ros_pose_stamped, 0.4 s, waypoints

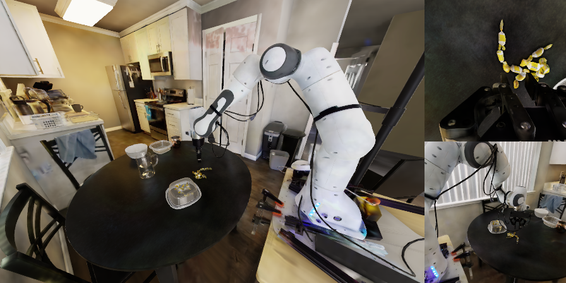R 632 10 100, 0 -2 -100, -65 76 -1, 30. Camera 137 582 573, 51 -75 -41, -82 -57 1
pose: {position: {x: 0.6317, y: 0.0104, z: 0.1004}, orientation: {x: 0.347, y: -0.938, z: 0.008, w: 0.002}}
gripper: {position: 0.0298}

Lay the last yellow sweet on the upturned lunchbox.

pose: {position: {x: 0.6482, y: 0.0047, z: 0.0859}, orientation: {x: 0.411, y: -0.911, z: 0.001, w: 0.000}}
